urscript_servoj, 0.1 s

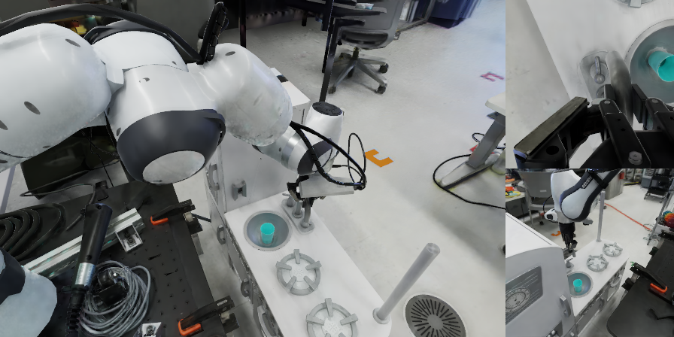R joints -5 71 19 -75 -28 141 -50, 693 136 151, 0 2 -100, -97 26 1, 21. Camera 320 -346 865, 27 67 -70, 93 -37 0
servoj([-0.0825, 1.2340, 0.3338, -1.3046, -0.4970, 2.4597, -0.8761])
rq_move(195)

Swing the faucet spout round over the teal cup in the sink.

servoj([-0.0685, 1.1866, 0.3044, -1.3954, -0.4770, 2.5249, -0.6363])
rq_move(255)
